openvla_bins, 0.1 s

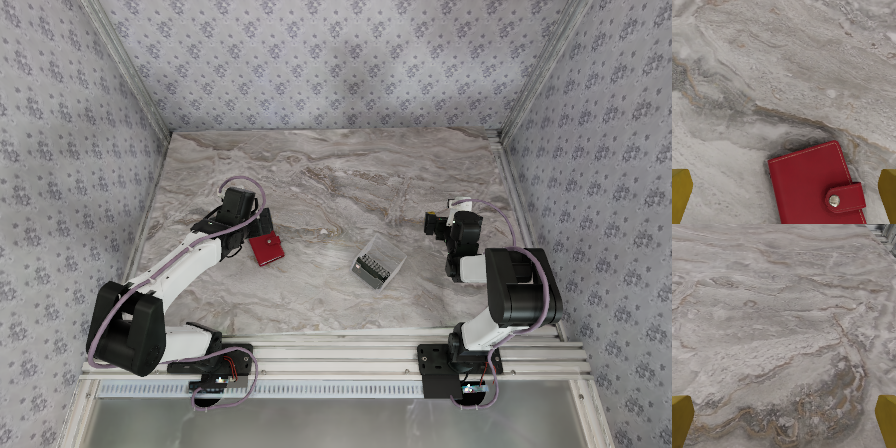R 324 -21 1048, 12 -52 84, 99 6 -11, 93. L -242 -4 981, -8 -14 99, 98 -20 5, 93. Camera 955, 0 -50 -87

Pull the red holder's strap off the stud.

128 128 128 128 128 128 255 134 134 127 119 128 123 255
